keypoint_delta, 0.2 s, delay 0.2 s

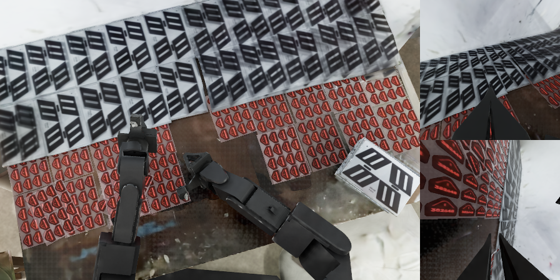R -65 1310 325, -62 53 58, -31 -84 44, 14. L -189 1204 406, 3 44 90, 100 5 -5, 0. Camera 1373, 0 96 28, 100 0 0

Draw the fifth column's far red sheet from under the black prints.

R545498551509499512513514504 L535518529520517487520518491
